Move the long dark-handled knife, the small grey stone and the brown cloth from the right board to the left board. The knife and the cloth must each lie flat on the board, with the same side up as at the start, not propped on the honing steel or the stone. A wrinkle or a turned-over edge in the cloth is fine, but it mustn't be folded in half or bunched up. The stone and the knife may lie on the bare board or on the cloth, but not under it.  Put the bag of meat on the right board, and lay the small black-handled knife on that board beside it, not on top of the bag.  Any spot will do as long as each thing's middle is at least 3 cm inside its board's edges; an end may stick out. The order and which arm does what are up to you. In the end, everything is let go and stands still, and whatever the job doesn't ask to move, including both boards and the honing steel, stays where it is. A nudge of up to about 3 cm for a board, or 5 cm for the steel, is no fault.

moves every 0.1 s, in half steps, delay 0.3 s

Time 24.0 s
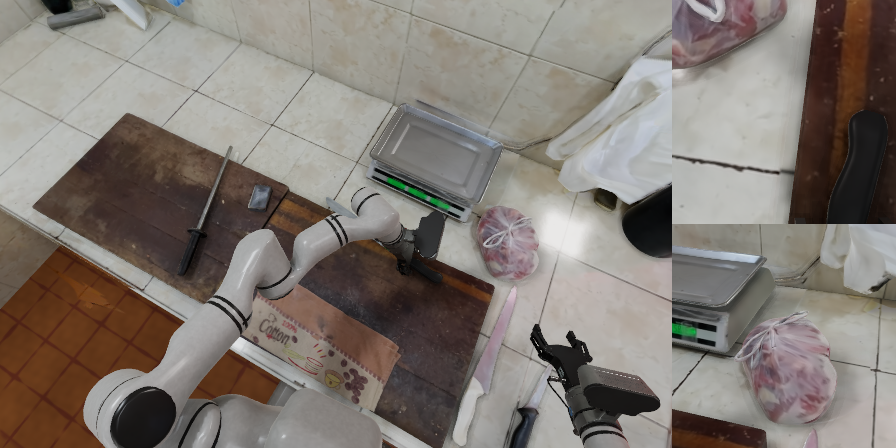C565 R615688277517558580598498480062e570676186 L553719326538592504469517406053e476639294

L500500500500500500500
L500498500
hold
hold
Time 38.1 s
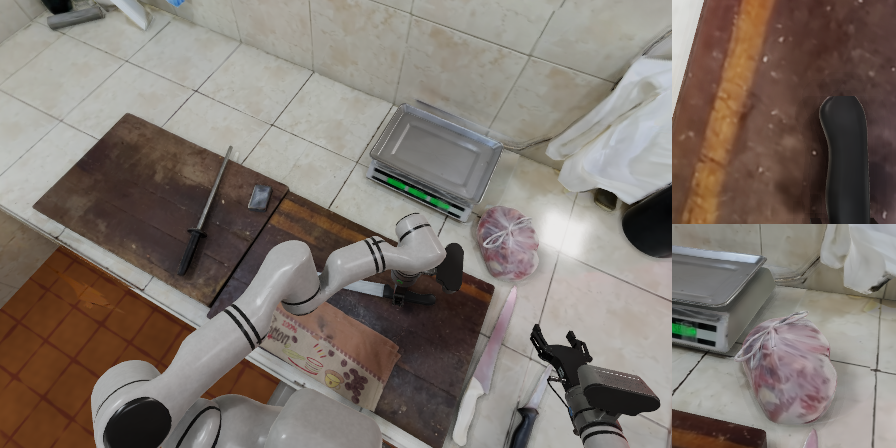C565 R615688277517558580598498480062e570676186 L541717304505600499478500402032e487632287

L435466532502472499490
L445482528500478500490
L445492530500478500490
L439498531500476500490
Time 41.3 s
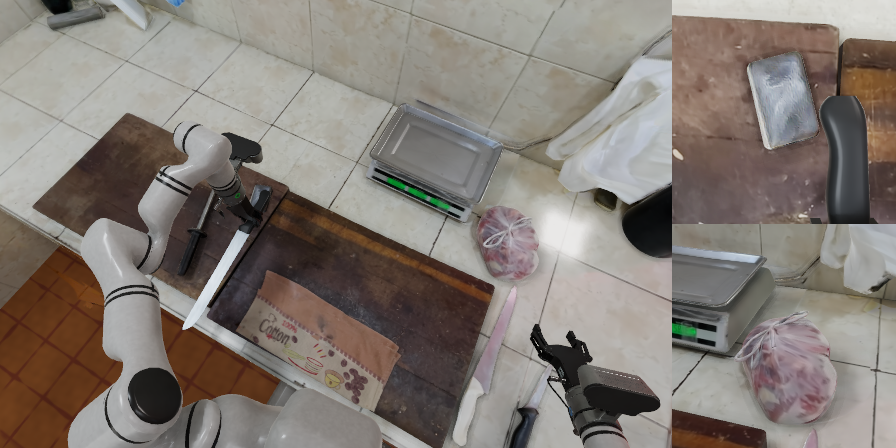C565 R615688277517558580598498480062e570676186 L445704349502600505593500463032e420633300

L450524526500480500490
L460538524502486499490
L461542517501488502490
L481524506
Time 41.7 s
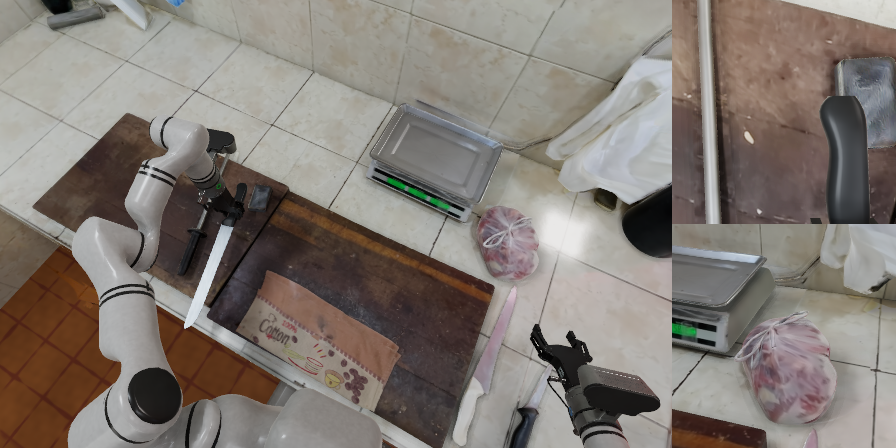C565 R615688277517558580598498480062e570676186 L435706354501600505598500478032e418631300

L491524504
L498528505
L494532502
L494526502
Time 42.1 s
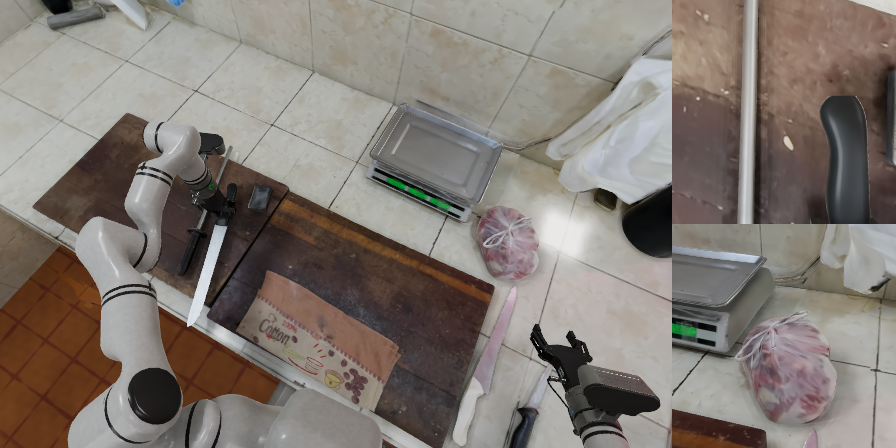C565 R615688277517558580598498480062e570676186 L429712357501600505599500485032e419632300

L494520502
L498516501
L498516501
L496516502
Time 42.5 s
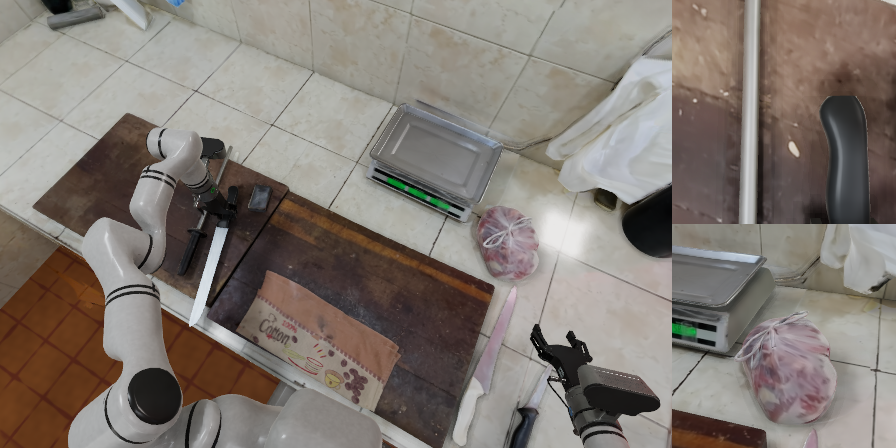C565 R615688277517558580598498480062e570676186 L428717357501600505599500485032e421634300

L494516502
L499512503
L500508500
hold
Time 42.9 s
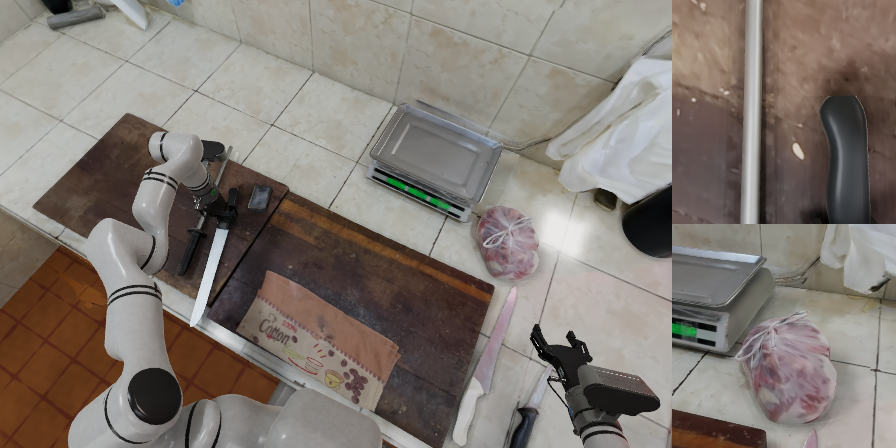C565 R615688277517558580598498480062e570676186 L427720358501600505599500485032e421634300

hold
hold
hold
L496502502500506500490
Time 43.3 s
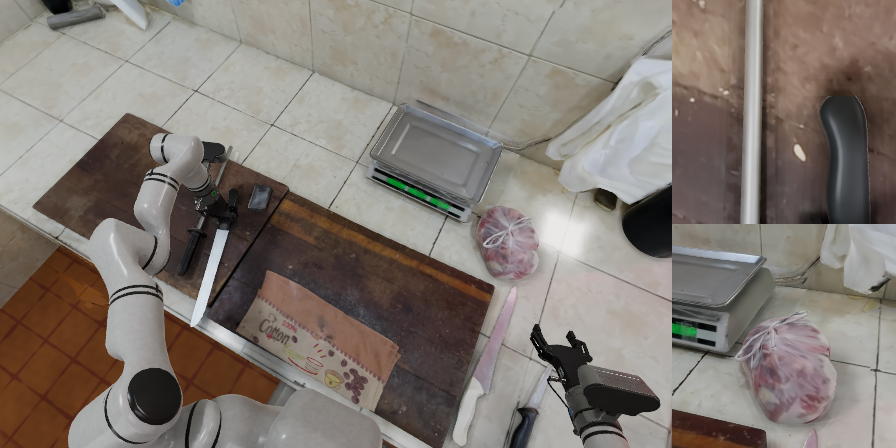C565 R615688277517558580598498480062e570676186 L427721358501600505599500485032e422635301

L494502502500512500490
L494502502500506500490
L496502502
hold
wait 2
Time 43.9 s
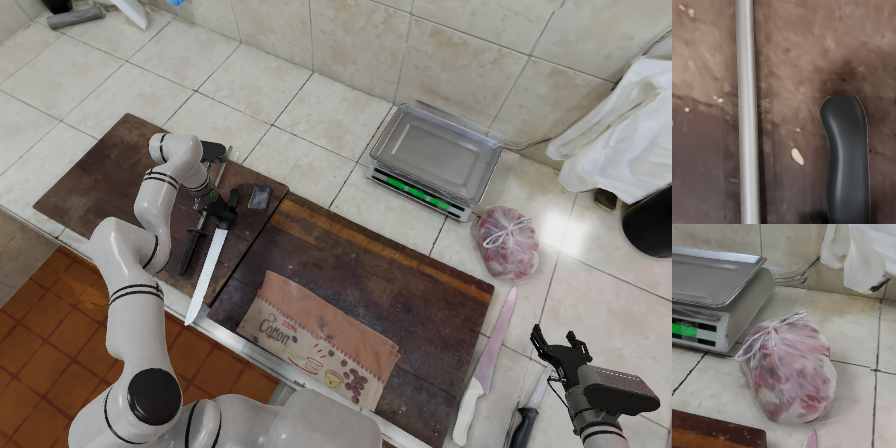C565 R615688277517558580598498480062e570676186 L427721358501600505598500480032e422634301

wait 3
L498502501500500500514
L498502501500500500512
L498502501500500500511
L500500500
L500500500
hold
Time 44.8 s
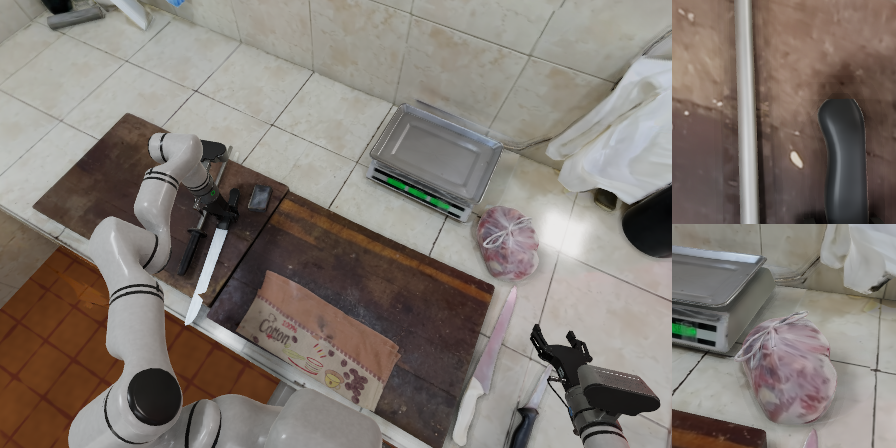C565 R615688277517558580598498480062e570676186 L427721359502600506598500479041e422634301

hold
hold
hold
L502470499
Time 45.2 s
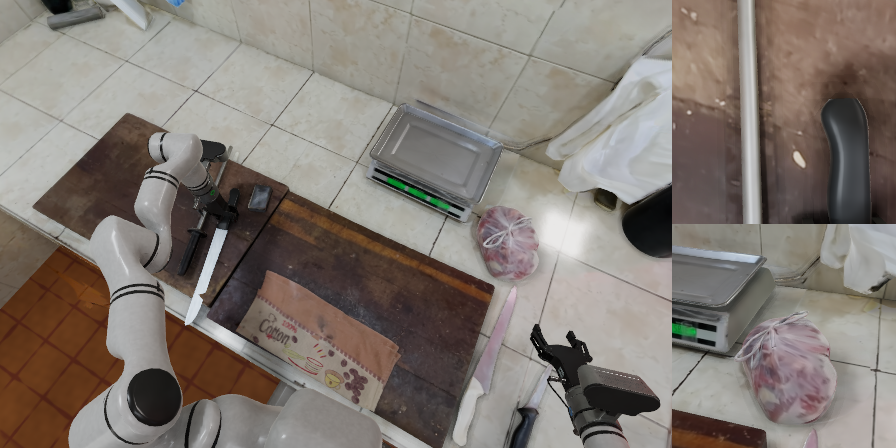C565 R615688277517558580598498480062e570676186 L427721359501600505598500480043e422634301

L500440500
L508424483502504499500
L516428462502506499500
L518464440498510501500
L519494433497510503500
L519508437496510502500
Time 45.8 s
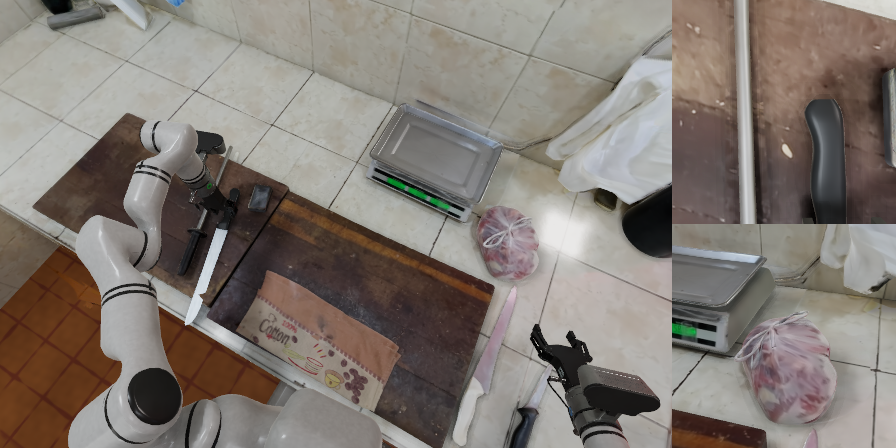C565 R615688277517558580598498480062e570676186 L429710356502600506598499478043e418632300

L523510438497510499500
L524510433498508501500
L523510438498510501500
L524508440498510501500
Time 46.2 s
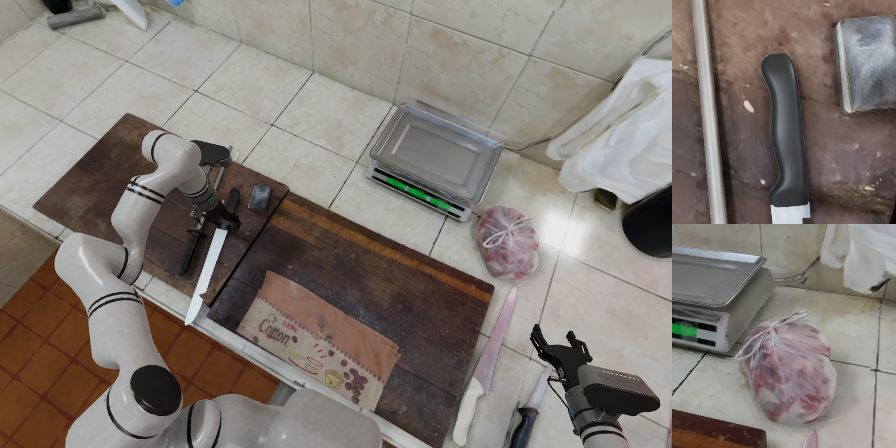C565 R615688277517558580598498480062e570676186 L433708345501600504596500472043e410636295

L526508434498510501500
L524508440497510499500
L524510440497508499500
L526510434498508501500
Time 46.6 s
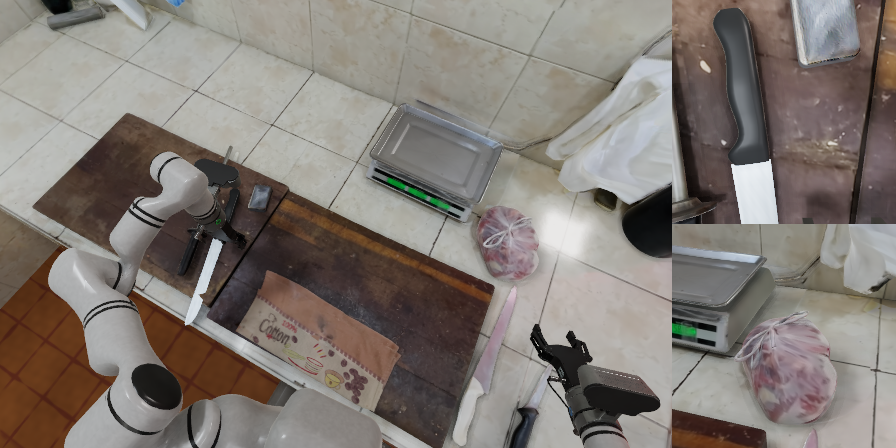C565 R615688277517558580598498480062e570676186 L438709333501600504594501466043e407640290

L524510440496510502500
L524508440496510502500e492502491
L524508440498508501500e490498491
L521506447500510500500
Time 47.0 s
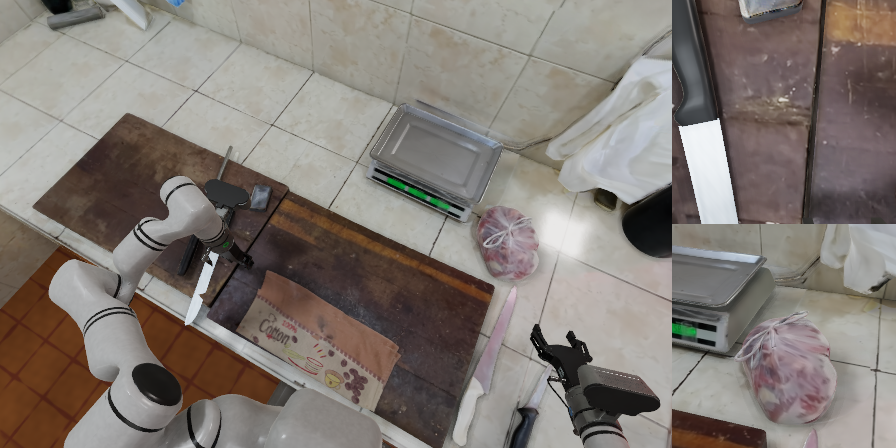C565 R615688277517558580598498480062e570676186 L443711321501600503592500461043e405644286

L511502469
L510502472497504499500
L510504472
L509504470498504501500e492488501
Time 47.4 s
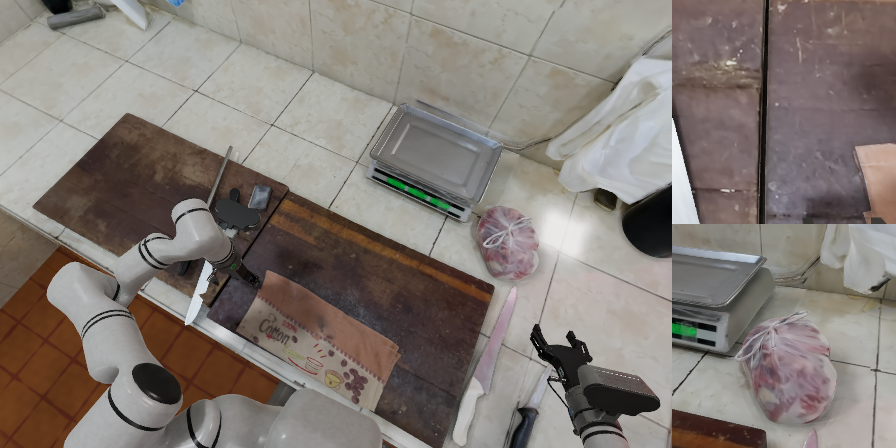C565 R615688277517558580598498480062e570676186 L448712310501600502590500456043e404645285

L507504475e491482504
L503500488
L506500489500502500500
L505500487
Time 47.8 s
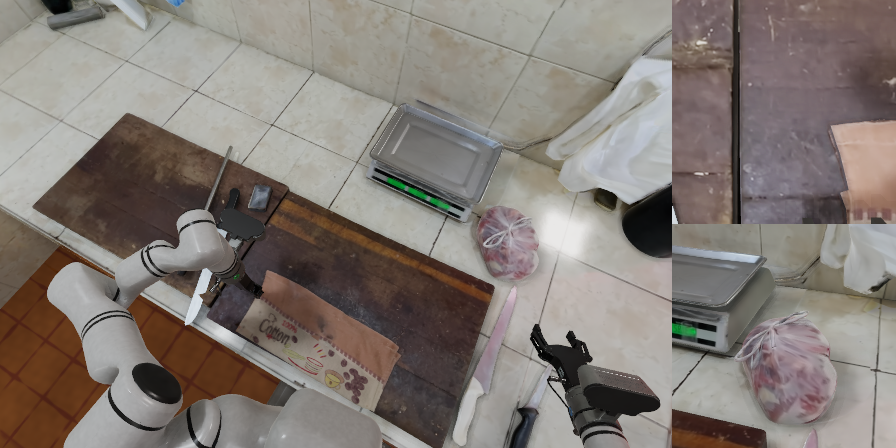C565 R615688277517558580598498480062e570676186 L450713305501600500589499454043e404645285

L506500484500502500500
L504502485498502501500
L502502490e495488504
L500500496e495486504
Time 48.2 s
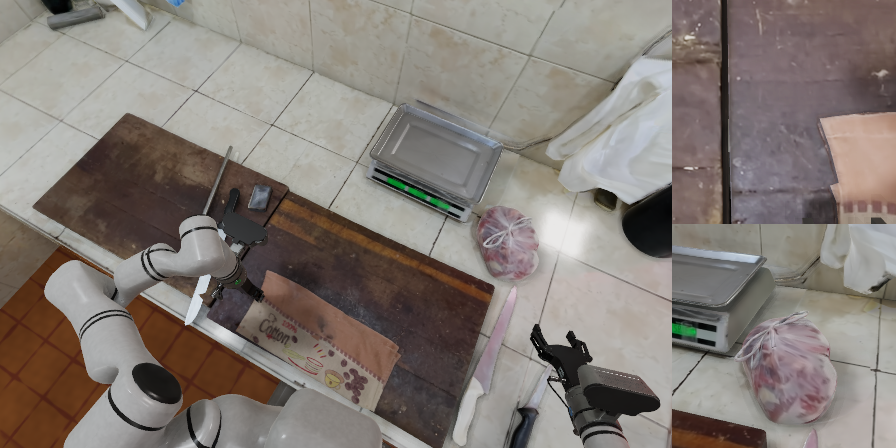C565 R615688277517558580598498480062e570676186 L451713302501600501588500453043e403644285

hold
hold
hold
hold
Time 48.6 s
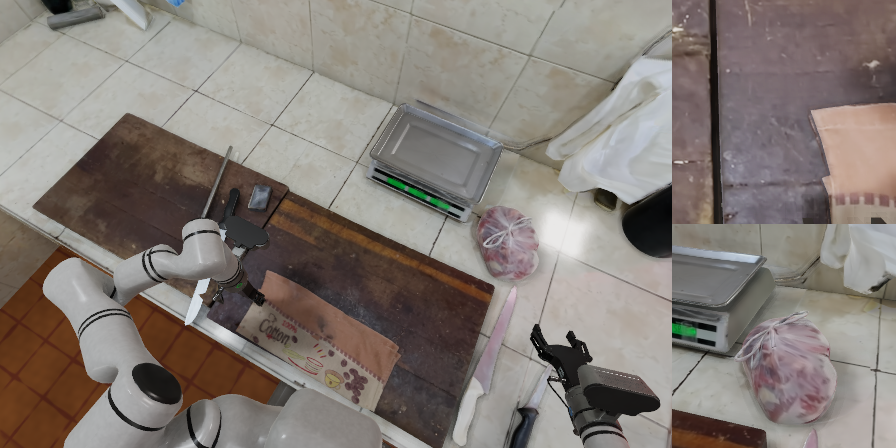C565 R615688277517558580598498480062e570676186 L452714301500600500588500452043e403643285

L500504500
L500510500
L497516499
L497516497
L497516497
L499516498
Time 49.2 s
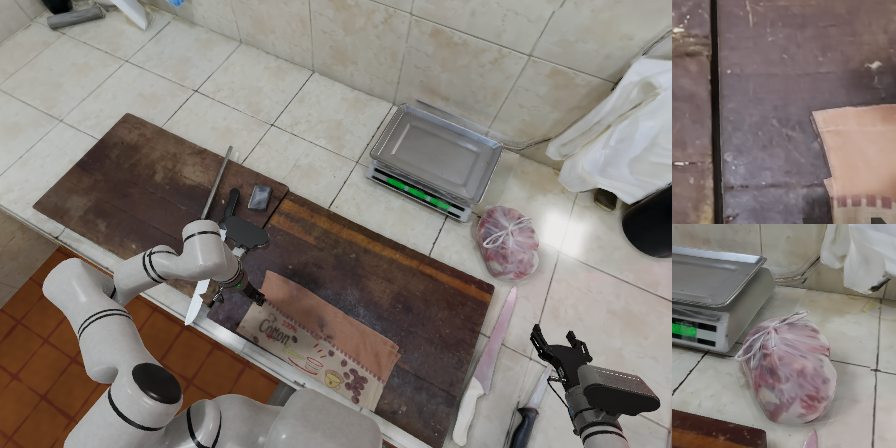C565 R615688277517558580598498480062e570676186 L452715301500600500588500452043e403643285

L499516498
L497516499
L497514499
L499512498
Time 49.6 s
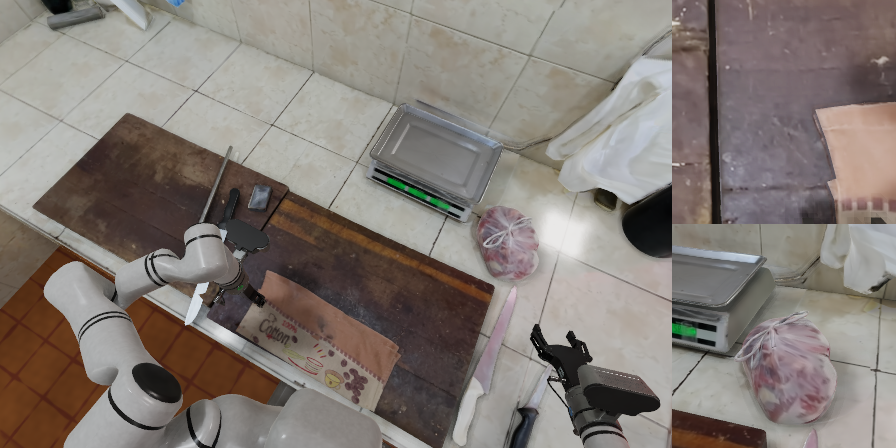C565 R615688277517558580598498480062e570676186 L451718301500600500588500452043e403645284

L499512498
L499512498
L497512499
L500500500
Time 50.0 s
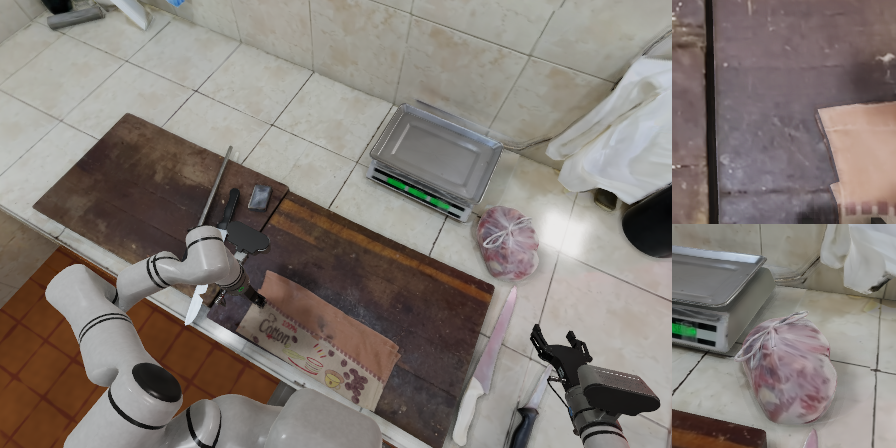C565 R615688277517558580598498480062e570676186 L451720301500600500588500452043e402646283

L500500500
L500498500
hold
hold
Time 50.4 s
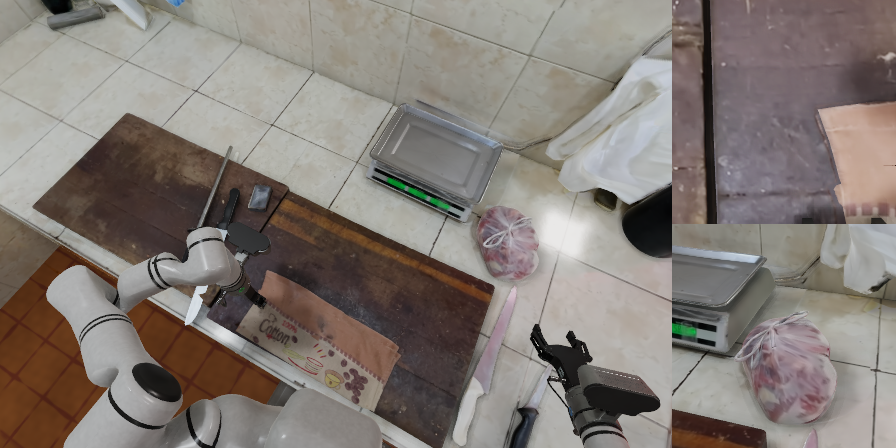C565 R615688277517558580598498480062e570676186 L451721301500600500588500452043e402646282

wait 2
L497500499500500500460
L497500499500500500460
L498502501500500500470
L501500502500500500489
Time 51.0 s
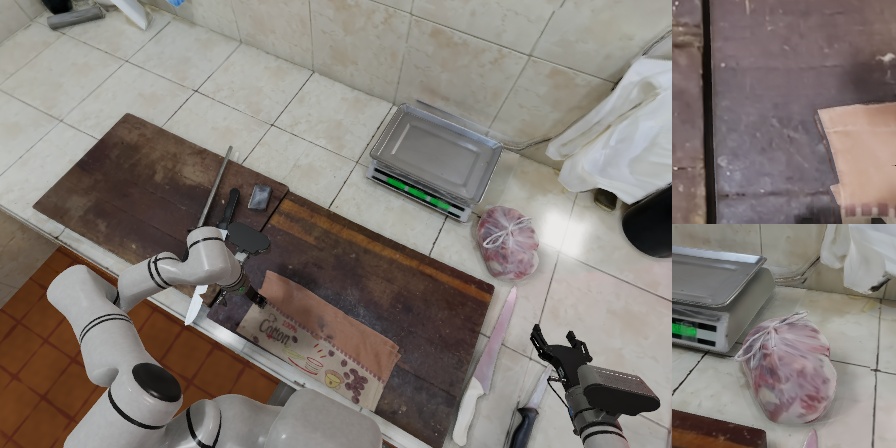C565 R615688277517558580598498480062e570676186 L451721301501600500588499452037e403646283

L501500502500500500492
L500500500502500499492
L500500500500500500492
L504466498
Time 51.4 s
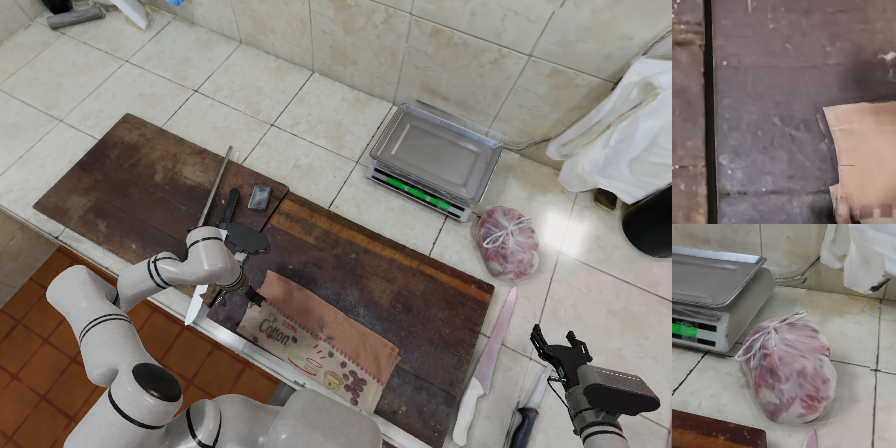C565 R615688277517558580598498480062e570676186 L451721301500600500588499452009e402646283

L507432497
L510408498501502497492
L509398496500502496492
L511396495496502491492
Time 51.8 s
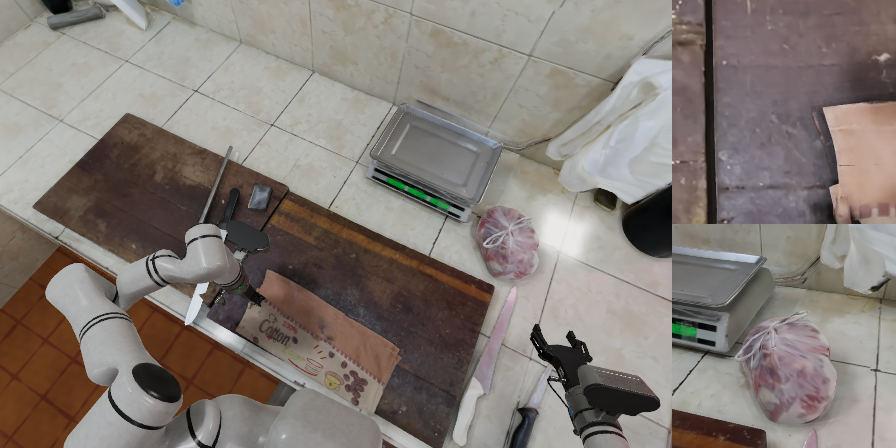C565 R615688277517558580598498480062e570676186 L452716300501600499588499453009e403644284

L513396494494502485492e481414512
L513396494491500484492e476408504
L512394497494498485492
L515398496494498485492
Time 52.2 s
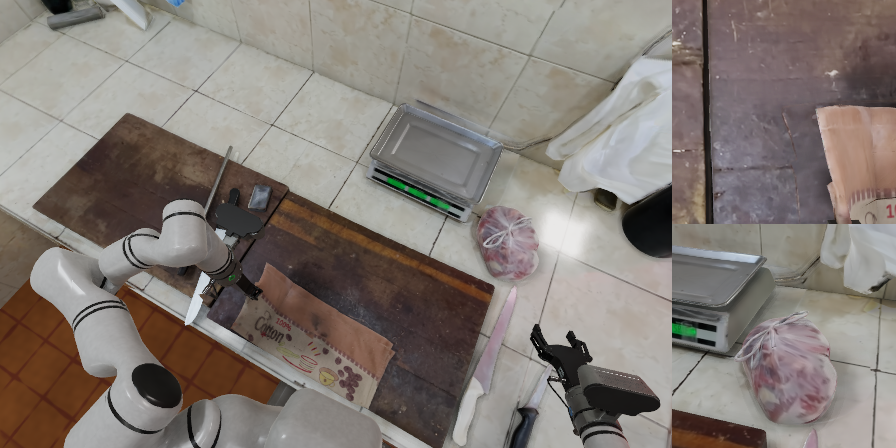C565 R615688277517558580598498480062e570676186 L456694298509599495587489452009e403632289

L514402492492500486492
L506442498495500493492e490448491
L499482503e489468490
L496500502
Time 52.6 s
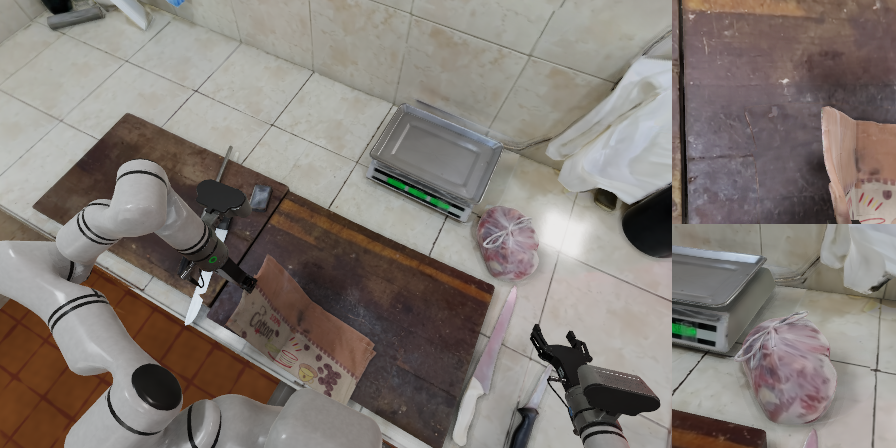C565 R615688277517558580598498480062e570676186 L459675296519598489586478453009e400620290

hold
hold
hold
hold
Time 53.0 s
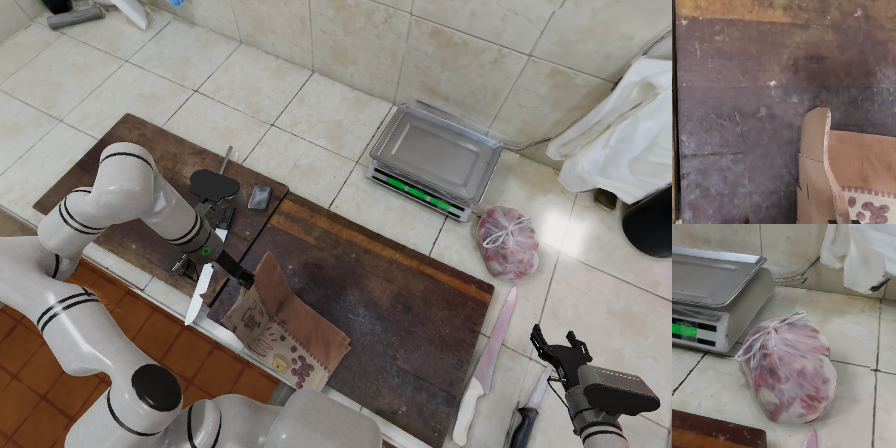C565 R615688277517558580598498480062e570676186 L459670296521597488585476454009e399614289

L507466495496500491492
L512432493492498482492
L515408494488496477492
L516400491485498476492e489446479
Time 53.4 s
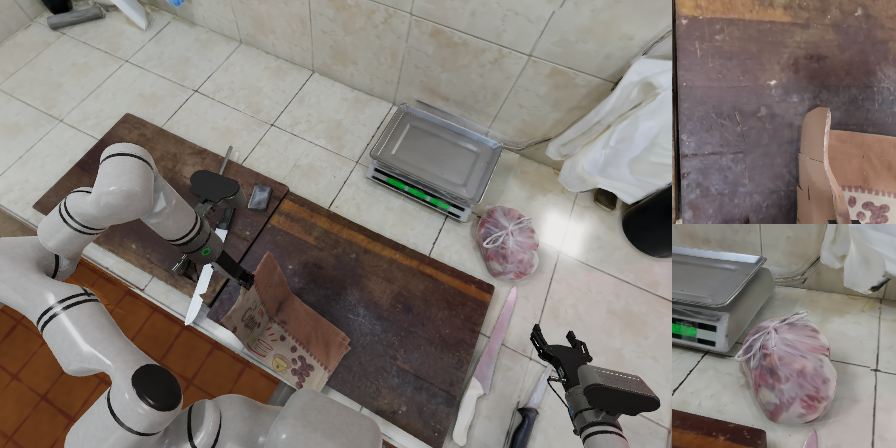C565 R615688277517558580598498480062e570676186 L460668296523596487584473454009e399613289

L518394492486498473492e490440476
L518394497488494472492
L517394495486496473492
L518394492486498473492e506456489
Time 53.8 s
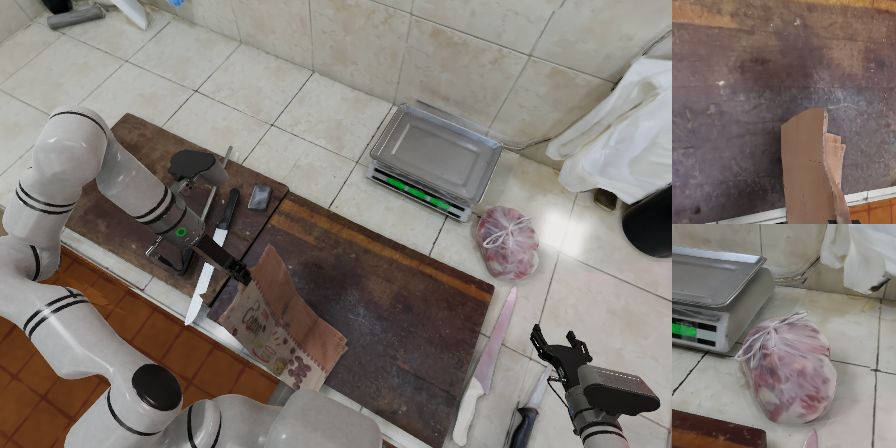C565 R615688277517558580598498480062e570676186 L464651293538590479579456457009e398607287

L523400508488496472492e509456492
L524406525489490474492
L522436547495480483492
L522464562499472492492
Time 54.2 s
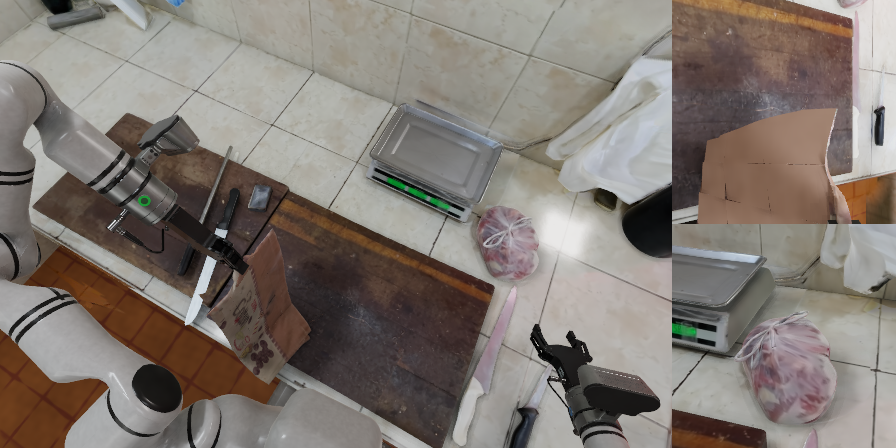C565 R615688277517558580598498480062e570676186 L467630292555578471570438464009e398599285

L514484553500476496492
L515488555500478496492e501482491
L515494565499474498492e504482494
L517490569501474497492
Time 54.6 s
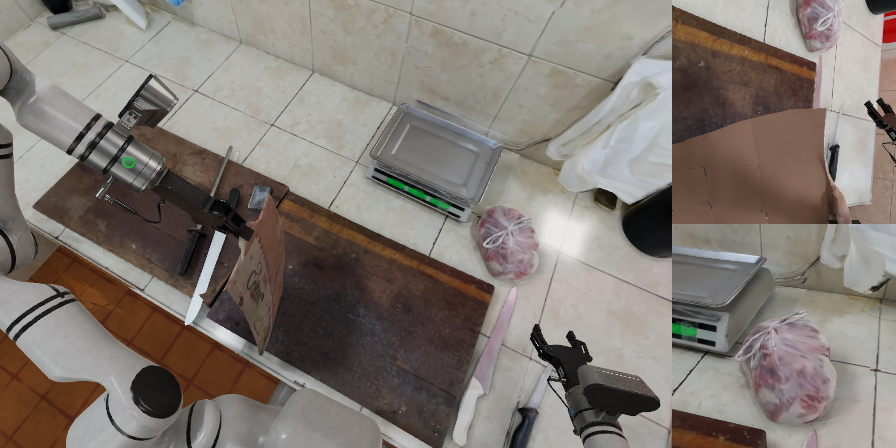C565 R615688277517558580598498480062e570676186 L472619302567571477567430477009e400595285

L518490568502474495492
L518494573500472496492
L515496570501474497492
L512494569501476497492
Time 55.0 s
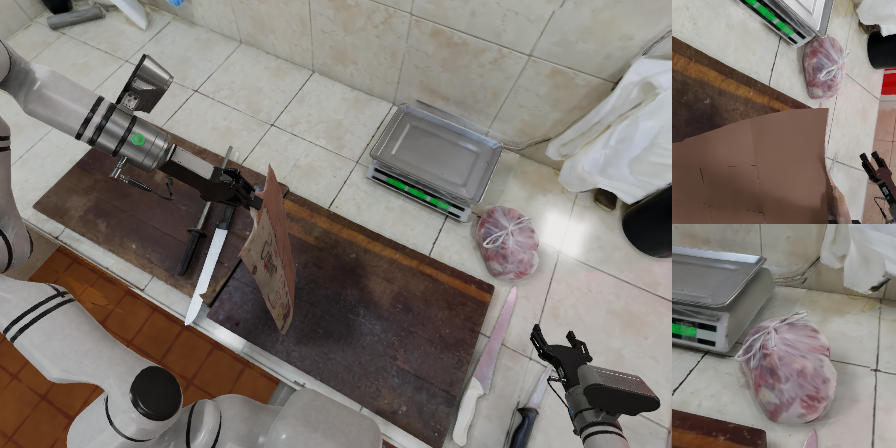C565 R615688277517558580598498480062e570676186 L475618314571570489569428489009e401592284

L511494571500474496492
L510496568500474496492
L505498567502474495492
L500498572502472495492
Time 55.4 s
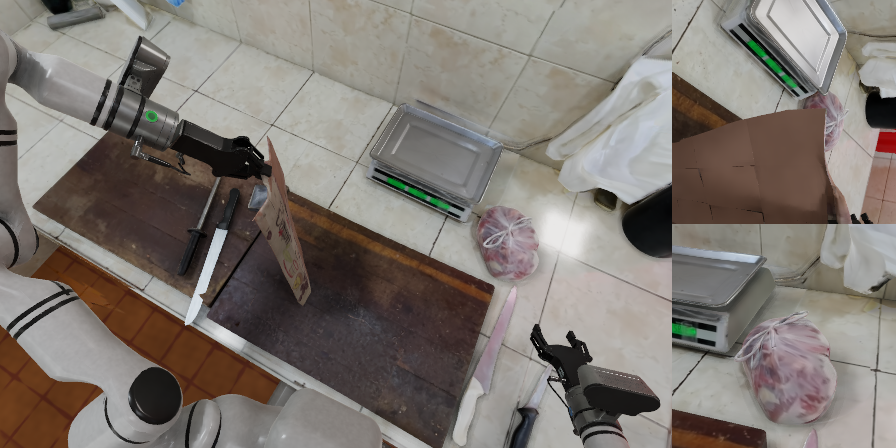C565 R615688277517558580598498480062e570676186 L477618329573568503568427503009e403592286

L497502564502476495492
L493502564504476494492
L488504568504474494492
L487504562504476494492
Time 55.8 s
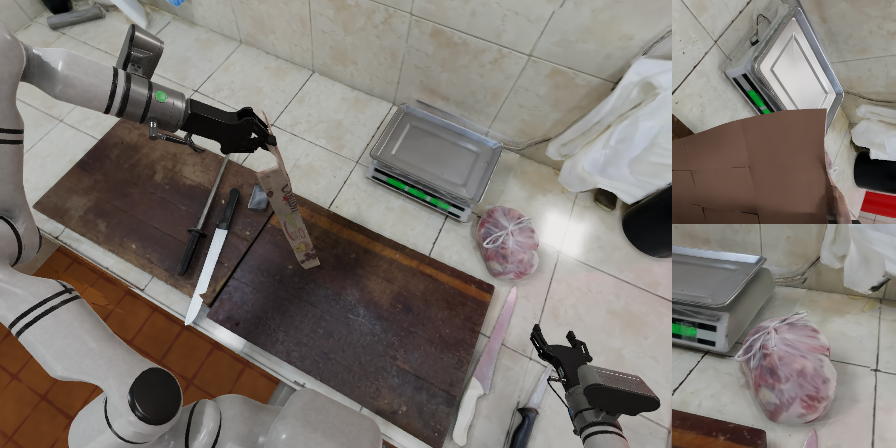C565 R615688277517558580598498480062e570676186 L478617343573566518564425515009e403592286

L486504563504476494492
L481504567504474494492
L481504563504476494492
L483504562504476494492
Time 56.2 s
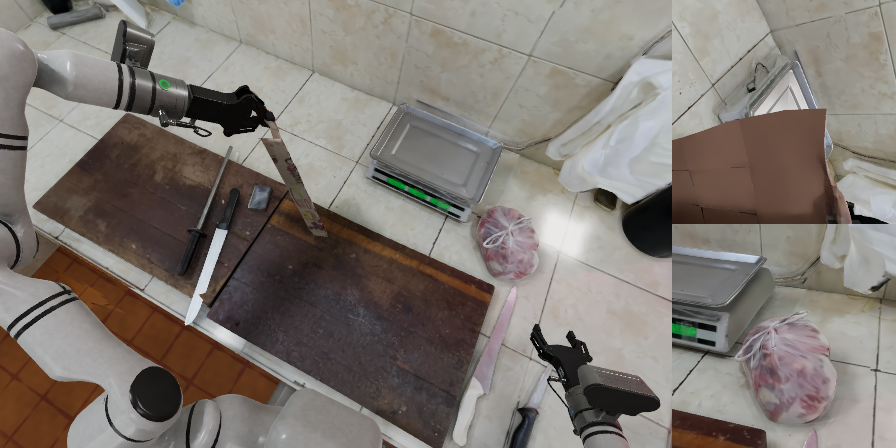C565 R615688277517558580598498480062e570676186 L476617356572562533557421523009e402594285

L481506567504472494492
L483506562504476494492
L480504561504476494492e502514510
L476504567504472494492
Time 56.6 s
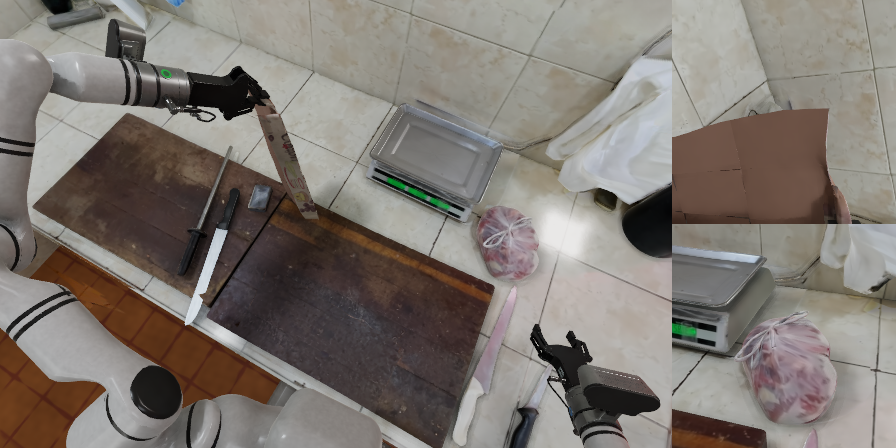C565 R615688277517558580598498480062e570676186 L472617369567557547548418531009e401595285

L481504558505478496492
L479504557505478496492
L475500563506474493492
L476502556504478494492
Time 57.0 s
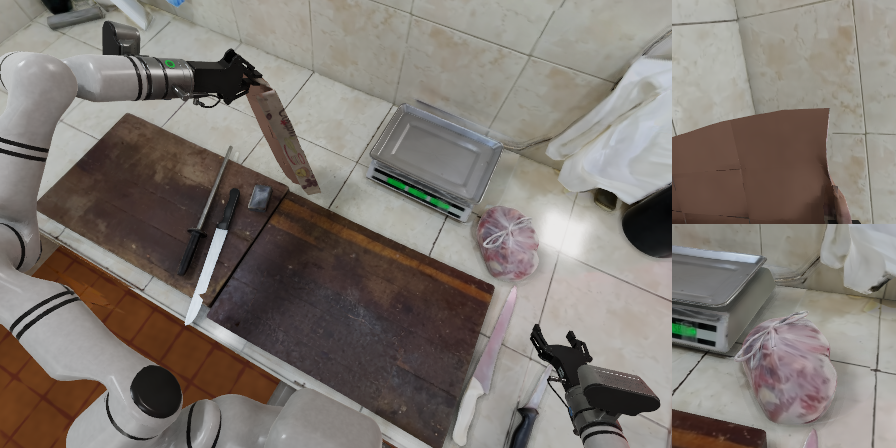C565 R615688277517558580598498480062e570676186 L467618382559554560538416537009e401597286

L475502552507480495492
L466502558509478496492
L462504558510478498492
L461504556509478496492
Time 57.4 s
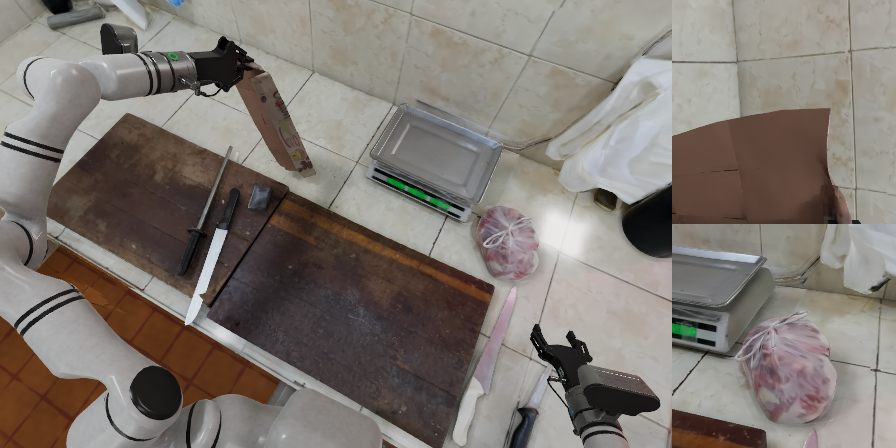C565 R615688277517558580598498480062e570676186 L461619395549549572527413541009e402598288

L456502556509478496492
L456504554509478496492
L455504552509478496492
L454506550512478497492
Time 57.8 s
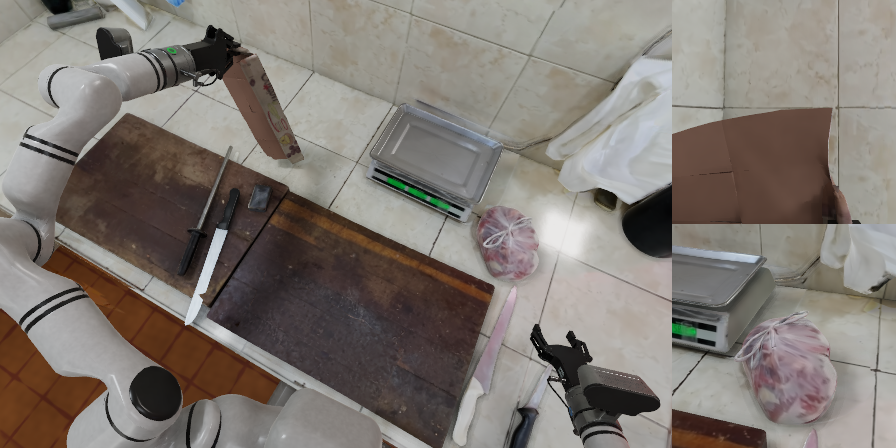C565 R615688277517558580598498480062e570676186 L453620405538544581519410539009e402599289

L453506547510478498492
L451508543510482498492e509528516
L449506544510484498492e509534516
L446518541507484497492
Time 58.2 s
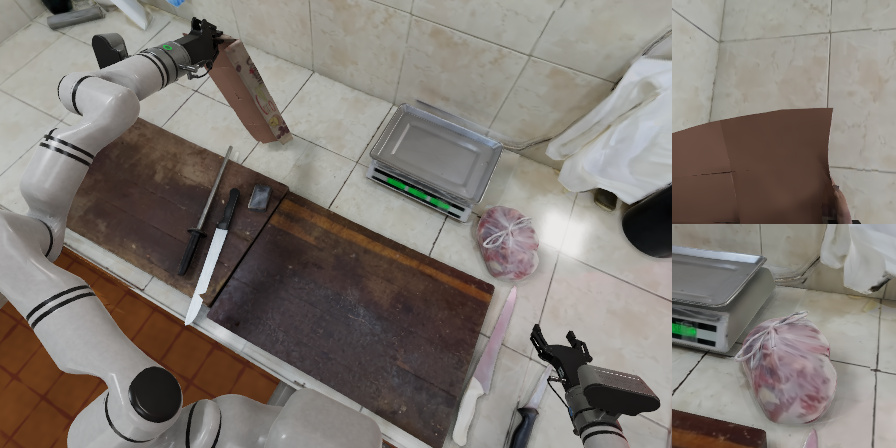C565 R615688277517558580598498480062e570676186 L442622416525538589510407536009e404601291

L443520535507488497492
L443514533510490498492
L437518531508488499492
L438522529508488499492
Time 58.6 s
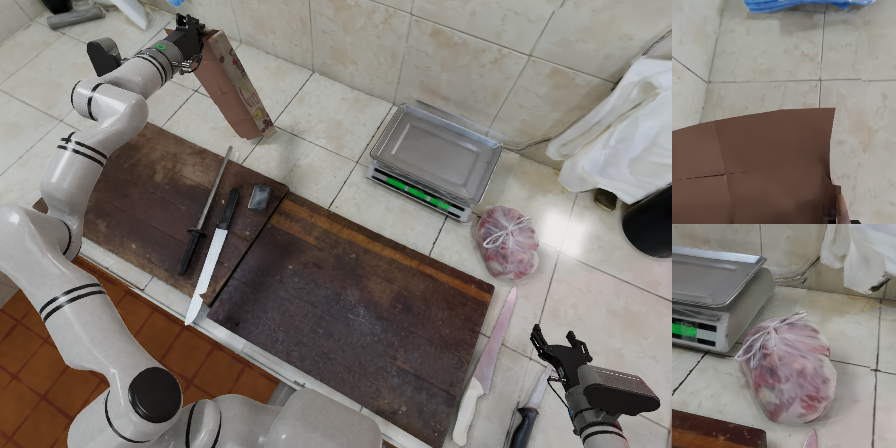C565 R615688277517558580598498480062e570676186 L430624425514530594505405530009e406607294

L438520527510488498492
L438524522509488496492
L438532512505490496492
L437538505501494497492
